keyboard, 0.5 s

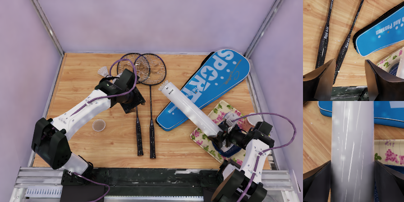R 288 866 341, -66 42 62, 69 3 72, 64. L -59 811 450, 21 87 44, 83 -39 39, 47. Camera 982, 0 86 50, 100 -1 0

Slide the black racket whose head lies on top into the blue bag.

R> x21 L> d36 f28 s57 i10 e8 j15 x3
